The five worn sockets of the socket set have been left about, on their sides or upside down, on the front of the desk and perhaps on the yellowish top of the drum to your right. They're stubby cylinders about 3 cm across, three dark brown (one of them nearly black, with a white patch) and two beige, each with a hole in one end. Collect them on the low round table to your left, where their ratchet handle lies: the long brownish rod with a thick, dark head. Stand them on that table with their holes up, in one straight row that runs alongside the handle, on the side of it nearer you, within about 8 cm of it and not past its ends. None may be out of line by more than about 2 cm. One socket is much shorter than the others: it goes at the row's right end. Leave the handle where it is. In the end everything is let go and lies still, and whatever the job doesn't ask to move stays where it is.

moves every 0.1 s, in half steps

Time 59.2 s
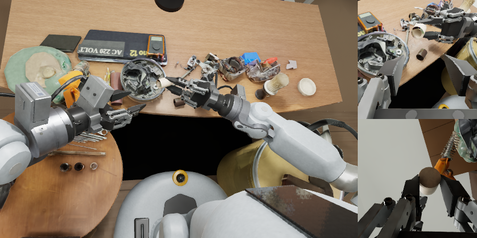C571 R518630316405489527480593468026e655612237 L503622299570551550569472433054e418517211

R473486505483496525490e475508532 L517498569505522503500
R477494497487496518490 L520504563504520502500
R487496500493498510490 L510502543503512499500
R494500499e504490524 L512508530
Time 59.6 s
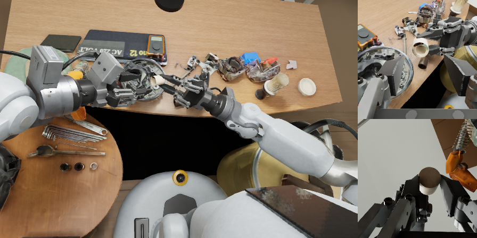C571 R514629316406480527470587460026e651613241 L507623309575551542560474425054e414542208

Re513484529 L522516520
L525512517501502498500
L518508518
L511504514
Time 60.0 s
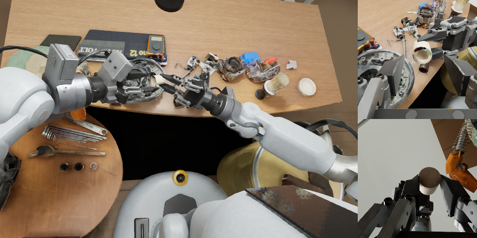C571 R515629316406480527471587460026e653611244 L512626312576551541559474424054e416559205

Re509484527 L510506507
Re511480532 L508506506
L511508505
L510508507
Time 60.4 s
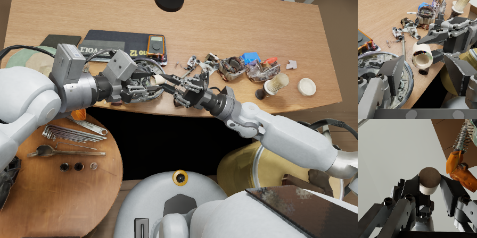C571 R514629316406480526471587461026e654609247 L514628313576551541559474424054e417564206

L510508507
Re509482527 L507506508
Re509484527 L503504504
hold
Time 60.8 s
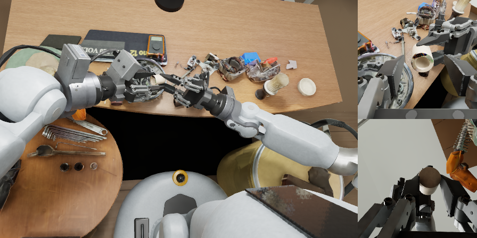C571 R514628316406480526471587461026e655608250 L515628314576551541559474424054e417568206

hold
hold
hold
hold
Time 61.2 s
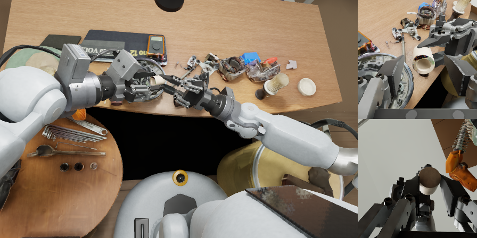C571 R514629316406480526471587460026e655608250 L515628314576551541559474424054e417568206

hold
hold
hold
hold
L499502502500500500460
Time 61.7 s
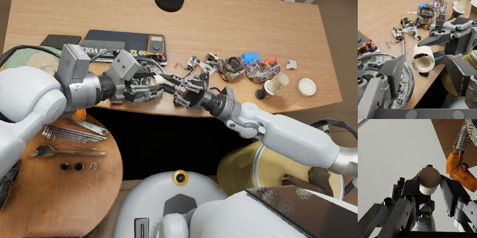C571 R514629316406480527471587460026e655607250 L515629314576551541559474424048e417568206

L496504503500500500460
L499502502500500500471
L502500501500500500489
L502500501500500500489
L502500501500500500489
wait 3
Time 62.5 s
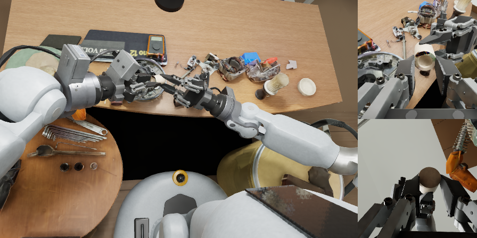C571 R514629316406480527471587460026e655607250 L515629314575551541559474424026e418568206

R500500500500500500530 L500498500
R501500498500500500530 L498498499
R504500497500500500523 L496498498
R505500498500500500507e506488514 L496496498
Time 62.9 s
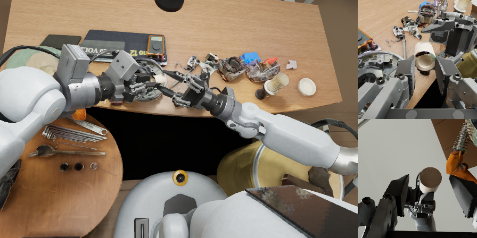C571 R515629316406480527470587460054e655607250 L514629314575551541560474424026e417566206

R513502495e513484513 L489490495
R521506490 L482486491
R522506478509492496500 L471482472496494500490
R520504468518484491500 L464480455492486498490
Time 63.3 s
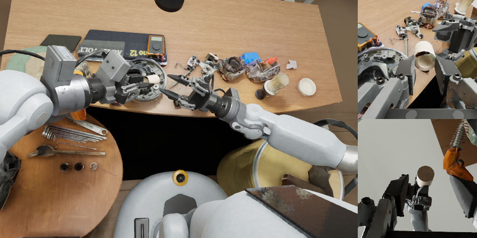C571 R519629313404481522474589463054e659603252 L509626311574551544563472428026e415551206

R510500471523480489500 L472490439491484500490
R501496476529480487500e511466546 L485504428487482500490
R496498476529478486500e507462553 L491514420483480498490
R495502473529476486500 L494512423486480497490
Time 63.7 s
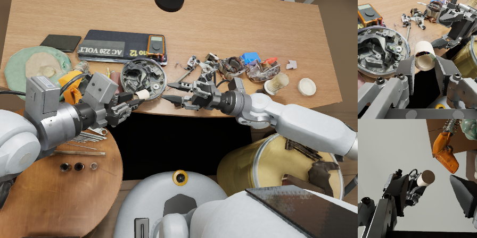C571 R519629306401487503487597480054e661597260 L504626298567554551573466441026e418517214

R497502474529478487500 L493514429486480497490
R499504475529478487500 L491518433484480496490
R504506478529478487500e504454551 L484526438483480498490
R512508484529480487500e505446554 L479530443483480498490
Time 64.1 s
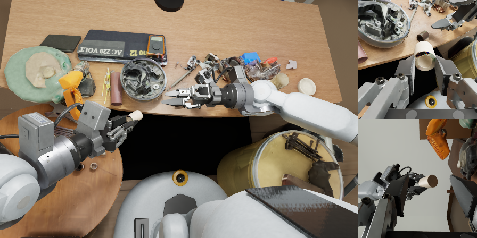C571 R519629301401497485497600500054e661591267 L500631286559559554580459457026e421508216

R521518484530478484500 L474536449483478498490
R524520487529478486500 L469540454483478498490
R522516495529478487500 L465542458483480498490
R522518500529478487500e494446548 L462542463483480498490
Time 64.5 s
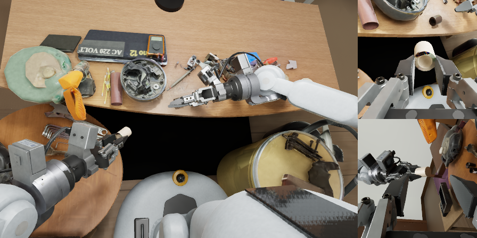C571 R523633298405512470505598522054e661583274 L493639276552565555585454475026e421508218

R521516502529478487500e489438553 L457546470482480500490
R525522499529478486500 L453546472482480500490
R523522503529478486500 L453548474482482500490
R520520505530478488500e485450539 L453548477481482502490
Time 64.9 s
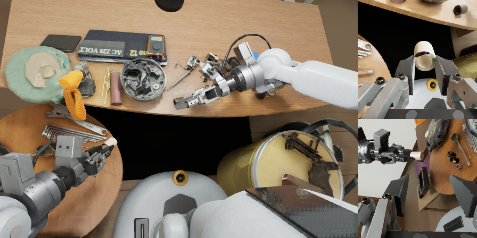C571 R528637298413528459508590543054e659573282 L484649271544573553587452494026e420511218

R518516509530478488500e480442544 L452548480481482502490
R522522509529478486500 L452546480481482502490
R519520512530478488500 L449548481481482502490
R518520513530478488500 L451548482480482504490
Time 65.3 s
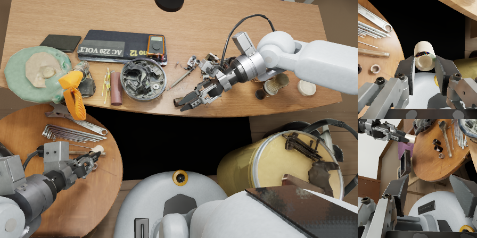C571 R532641300424545454507577564054e655564289 L474659267536580547587453513026e419514217

R514518516530478488500e471444535 L447546485480482504490
R513518518530478488500e469440536 L450544489480484504490
R516520517531478486500 L447546489479484505490
R513520518529478487500 L446544491480482504490
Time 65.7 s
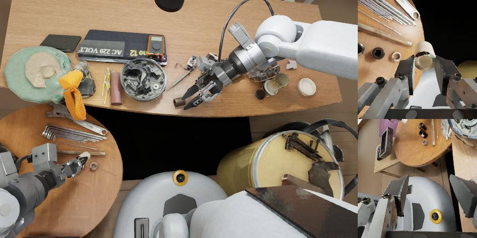C571 R535645303436562455502560580054e650554295 L464668263529588538586459531026e418518216

R508518515529478487500 L445544493479482505490
R505516518530478488500e469454522 L443544494479484507490
R507516517531478491500e470450521 L445542497479484505490
R508518515530476488500 L442542496479484507490
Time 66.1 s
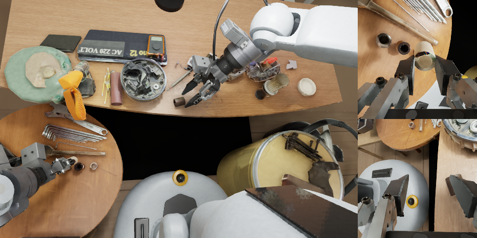C571 R537649308448576461492541591054e644546299 L454678261521594526582469548026e416524214

R510520516531478486500 L441542497480484508490
R505518516530478488500 L442542500480484508490
R505520513530478488500 L442542500478484509490
R503520513528480489500 L445538504479484510490
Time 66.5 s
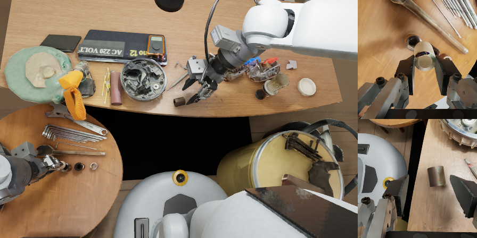C571 R538653312461588473480520596054e639540301 L443687258513599511577483561026e414534210

R501510503516488495500 L463522506490490506490
R503510504514490494500e477470506 L471520504492492507490
R504514506517488493500e471466508 L471522499487492507490
R504512502514488494500 L474522503491492504490
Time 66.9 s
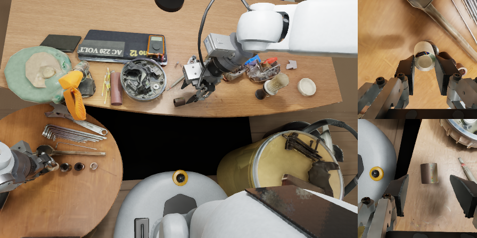C571 R539655314467592481473510596054e635535303 L437692258508600503574492567026e414543207

R504510500512492495500 L473516505493492505490
R502506501508494497500 L483510503494494504490
R499504497505494498500 L490508506496496503490
R503508499506496496500e482480505 L490510502496496503490
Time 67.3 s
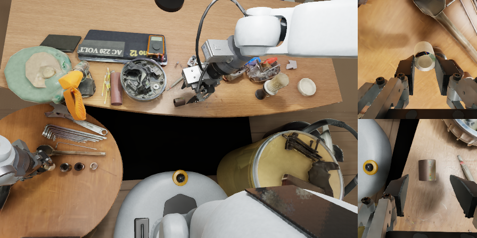C571 R539657314469594485470505595054e633534303 L434694258505600499572497570026e414548206

R501508498508496497500e480478504 L491512500496496503490
R503506499508494497500 L488512501496496503490
R504508497506494496500 L490510502496496503490
R501506498505496498500 L490508502
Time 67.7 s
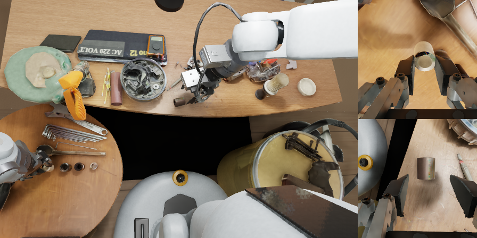C571 R540658315472595489467501594054e630531304 L433697257504600496570500571026e415553205

L495502502
Re493492501 L496500503
Re493492501
hold
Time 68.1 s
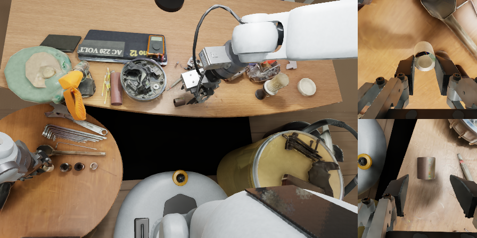C571 R540658315472595490467500594054e629530304 L432697257504600496570501572026e415554205

hold
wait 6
R496514498 L500512500
R493530496 L500524500498500499490
R497526496 L501520498
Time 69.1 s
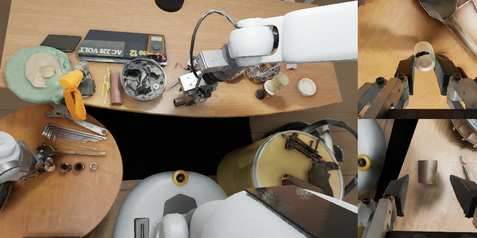C571 R539661313472595490466500594054e628532304 L433700257504600495570500571026e415557204

R500522500 L496516498
R496522503 L498518499
R496524500 L502520496
R498520499 L500516496
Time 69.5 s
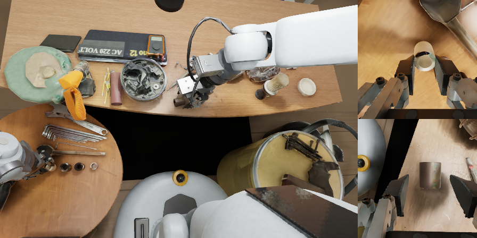C571 R538665313472595490466500594054e627534305 L432703258504600496570500571026e416560204

R498516504 L499512497
R499516502 L501512498
R499518502 L501514498
R499518502 L502514496
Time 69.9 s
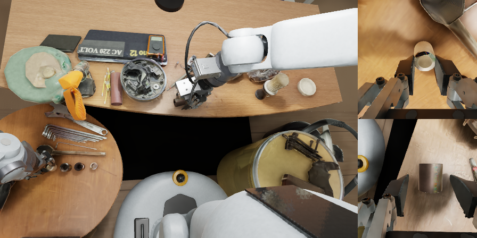C571 R537668313472595490466500594054e626537305 L432706258504600496570501572026e417563203

R499512502 L502508496
R500504504 L499504497
R500502504
hold
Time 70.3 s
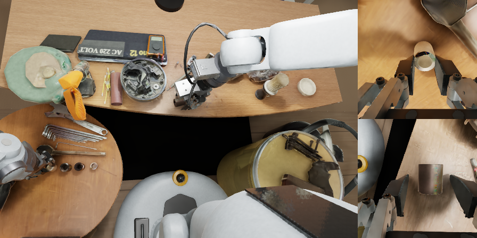C571 R537669313472595490466500594054e625538305 L432706258504600495570501572026e417564203

hold
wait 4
R500500500498500499464 L501500498500500500530
R500500500498500499464 L501500498500500500530
R500500500500500500474 L500500500499500502523
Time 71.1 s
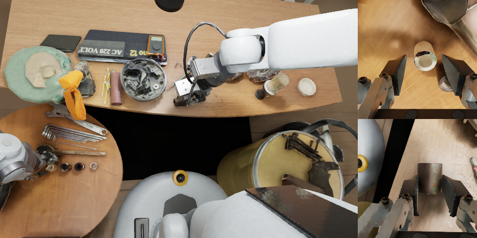C571 R537669313472595489466501594030e625538306 L432707257504600495570501572051e417564203

R501500498500500500489 L500500500500500500506
R501500498500500500489
R501500498500500500489
hold
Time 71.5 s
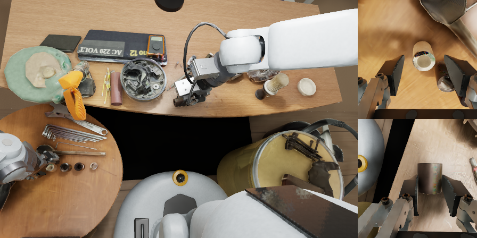C571 R537669313472595490466500594030e625537305 L432707258504600496570500572054e417563203

R502488501 L500478500
R502476501 L500458500
R499466502500500504490 L513442509510504494500
R495464502500500509490 L528436512521508486500
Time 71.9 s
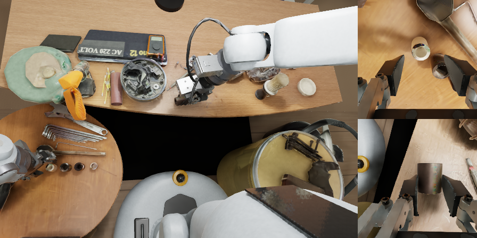C571 R538665313470595489466500594030e627535305 L433697259507600501571495570054e415552205

R496472500498500508490 L525448504517508488500
R494478499499498511490 L534454499515508487500
R491478500499498515490 L547450508519510485500
R495482502499500515490 L539454506517508488500
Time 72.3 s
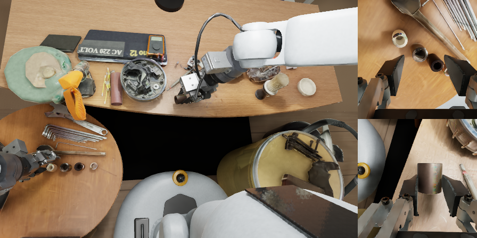C571 R536661313462592488466498594030e633534303 L440687261516598514574479564054e414535210

R490480502499500515490 L546456507515508487500
R487478500498498517490 L550454507518508487500
R488484501497498514490 L538464508514506489500
R488486501497500514490e529518490 L542466505512506490500
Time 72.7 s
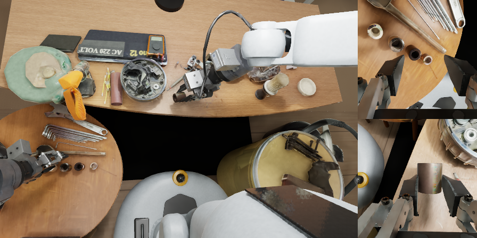C571 R534657313452587486465496594030e638535302 L448679263525594523574466558054e416525214

R486480502497500519490e532522489 L550456516516506490500
R489484504498500513490 L538468512511506492500
R487486503498500513490 L540468509511506492500
R479480503497498519490 L548458515514506489500
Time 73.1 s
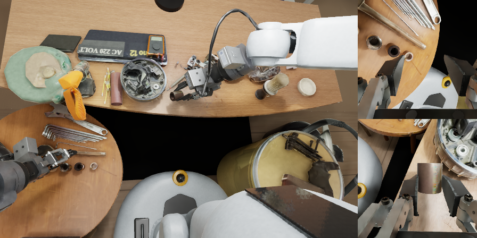C571 R531653313443581484465494593030e642538300 L456671266532590531574456551054e417520215

R491488504498500513490 L538472510510504494500
R488488505498500513490 L535472511510504494500
R479482503497498519490 L546462516513504491500
R475482505496498521490 L555454520513506491500
